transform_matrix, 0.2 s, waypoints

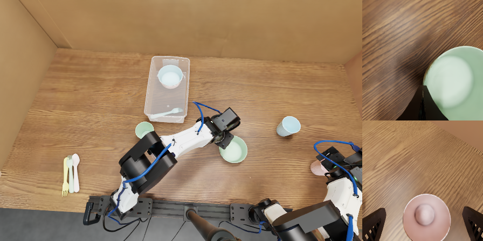R 201 -536 132, 46 -52 -72, -75 -66 0, 93. L 289 -123 61, 17 -40 -90, -62 -75 21, 1. Camera 29 50 862, 38 1 -92, 6 -100 1
right matrix: 0.470 -0.754 0.460 0.201 -0.542 -0.657 -0.524 -0.536 0.697 -0.003 -0.717 0.132; gripper: 0.093
left matrix: 0.764 -0.623 0.167 0.289 -0.527 -0.752 -0.396 -0.123 0.373 0.214 -0.903 0.061; gripper: 0.001

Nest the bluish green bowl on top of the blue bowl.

right matrix: 0.470 -0.754 0.459 0.201 -0.543 -0.656 -0.524 -0.536 0.696 -0.003 -0.718 0.131
left matrix: 0.768 -0.616 0.177 0.298 -0.513 -0.756 -0.405 -0.124 0.383 0.220 -0.897 0.079; gripper: 0.000
